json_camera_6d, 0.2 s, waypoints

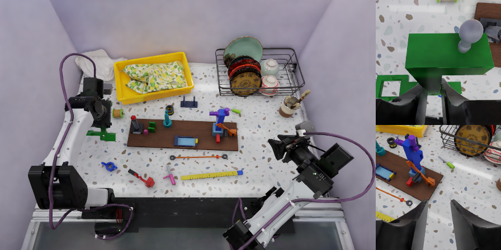R 299 45 801, -42 -66 62, 90 -38 21, 32. L -330 -2 923, -16 7 98, 99 4 16, 18. Camera 966, 1 -49 -87
{"right": {"position": [0.299, 0.045, 0.801], "rotation": [-0.097, -0.646, -0.757, 0.904, -0.376, 0.205], "gripper": 0.032}, "left": {"position": [-0.330, -0.002, 0.923], "rotation": [0.028, -0.997, 0.075, 0.987, 0.039, 0.157], "gripper": 0.018}}

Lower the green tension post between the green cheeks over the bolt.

{"right": {"position": [0.299, 0.045, 0.801], "rotation": [-0.097, -0.646, -0.757, 0.903, -0.376, 0.205], "gripper": 0.033}, "left": {"position": [-0.299, -0.028, 0.911], "rotation": [0.009, -0.989, -0.147, 0.987, -0.014, 0.158], "gripper": 0.002}}
